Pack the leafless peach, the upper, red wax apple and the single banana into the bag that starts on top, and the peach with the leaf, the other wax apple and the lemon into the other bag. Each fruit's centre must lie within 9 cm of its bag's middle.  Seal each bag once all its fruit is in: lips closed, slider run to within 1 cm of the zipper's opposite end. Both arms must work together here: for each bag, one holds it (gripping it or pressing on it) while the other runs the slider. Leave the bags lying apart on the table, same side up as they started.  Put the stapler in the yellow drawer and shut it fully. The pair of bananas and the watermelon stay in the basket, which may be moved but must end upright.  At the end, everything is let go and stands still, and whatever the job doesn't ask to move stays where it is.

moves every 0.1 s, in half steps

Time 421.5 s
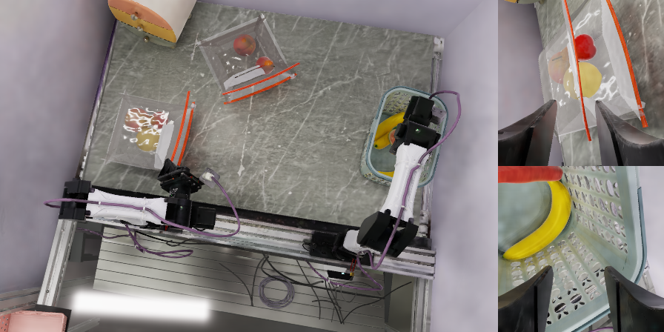C579 R620802314550587505574460446051 L447802313501539592555577467040

R528538472496520480500 L586394590499530508505
R522536482500518482500 L615406603501542514507
R518536490502516483500 L635410617503548513500
R514536501503512485500 L650414636505554503506
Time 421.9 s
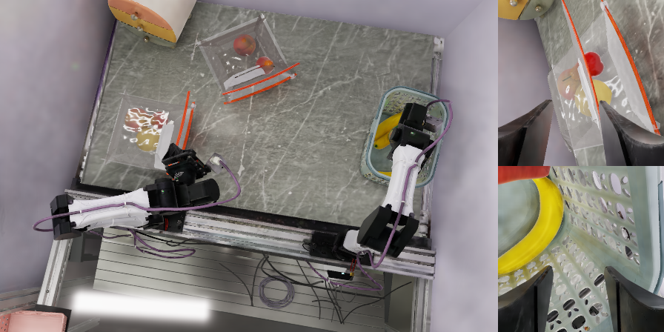C579 R622811310554584499570455444051 L454797323504544590547578459047

R509540508504510486500 L663418649509558498500
R506546513504508489500 L666432646512560496506
R501550517502508490500 L664446632515562493500
R498548520502506490500 L655468621515560487506
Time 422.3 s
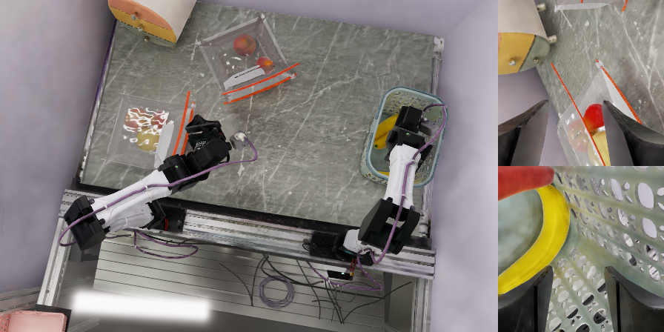C579 R623819311555584497567454442051 L471798342518551584532578446054

R498544520505504491500 L646476621517554483500
R499538514505502491500 L638492622518548480506
R503532510505502491500 L635508617518544480500
R503518510504502492500 L602484584519534479500
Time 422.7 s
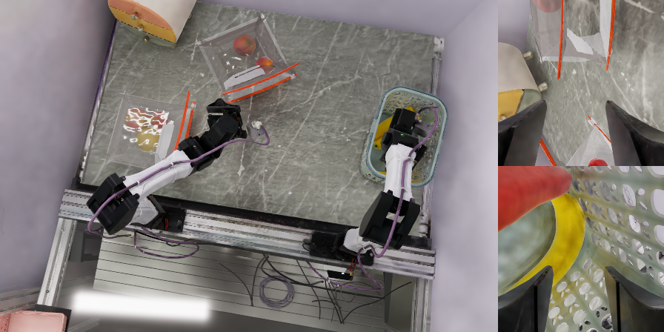C579 R622827312555583497567454441051 L485810356532555577520576438059

R503506510504502492500 L574452559522524477500
R504496507502502490500 L553420539525516474500
R501492504501502492500 L541414534524510475500
R500492500499502493500 L531422532522508479500
